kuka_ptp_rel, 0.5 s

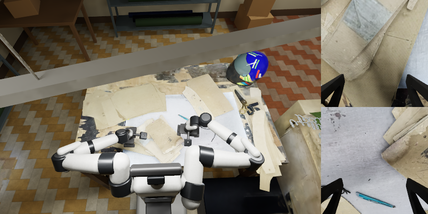R joints -21 83 -22 -141 -24 -39 -83, 318 -193 121, 1 -3 -100, 16 99 -3, 87. L joints -52 74 -74 -141 -8 51 -53, 315 167 84, 7 -5 -100, -99 9 -7, 83. Camera -160 -24 1204, 54 0 -84, -4 -100 -2

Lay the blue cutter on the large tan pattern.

R: PTP_REL {A1 -4.84, A2 -1.61, A3 -7.96, A4 3.11, A5 -1.36, A6 13.15, A7 1.08}
R: GRIP(82.9)
L: PTP_REL {A1 -4.38, A2 0.54, A3 -5.84, A4 2.81, A5 0.83, A6 -9.05, A7 7.30}
L: GRIP(76.0)
